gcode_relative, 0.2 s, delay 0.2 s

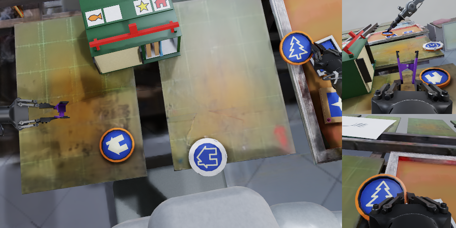R 520 -541 77, 83 3 -56, 7 -100 5, 9. L 426 291 129, -2 -93 -38, -98 9 -17, 30. Camera 112 5 1153, 24 -4 -97, -18 -98 0

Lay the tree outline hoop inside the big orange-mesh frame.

T1 G91 G1 X31.5 Y-39.5 Z-10.1 A0.9 B4.9 C-3.5 S0.0
T2 G91 G1 X0.0 Y0.0 Z0.0 A0.0 B0.0 C0.0 S0.0
